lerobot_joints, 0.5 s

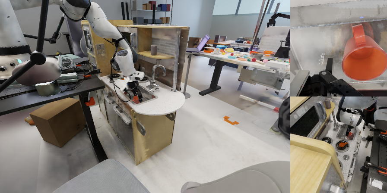R joints 10 78 -29 -90 97 155 -83, 576 -231 -37, 24 -2 -97, 6 100 0, 78. Camera 186 -949 447, 46 74 -49, 85 -53 0
{"j1.pos": 10.0, "j2.pos": 78.3, "j3.pos": -28.8, "j4.pos": -90.1, "j5.pos": 97.1, "j6.pos": 155.3, "j7.pos": -83.0, "grip.pos": 89}

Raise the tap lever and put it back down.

{"j1.pos": 11.0, "j2.pos": 70.3, "j3.pos": -29.8, "j4.pos": -98.4, "j5.pos": 101.6, "j6.pos": 154.3, "j7.pos": -90.6, "grip.pos": 78}
